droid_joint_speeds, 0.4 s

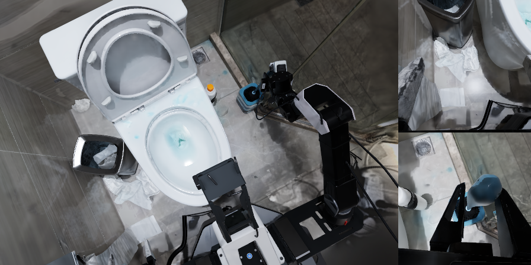R joints -3 107 -49 -52 -14 15, 486 -387 436, 75 -28 -60, -36 -93 -1, 28. L joints 1 2 -1 1 1 1, 137 321 569, 82 -1 -57, -2 -100 -1, 101. Camera 245 38 1352, 16 -8 -98, -43 -90 0

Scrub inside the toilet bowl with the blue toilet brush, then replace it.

[0.01, 0.12, 0.01, -0.13, 0.00, 0.00, 1.00, 0.00, 0.00, 0.00, 0.00, 0.00, 0.00, 0.00]
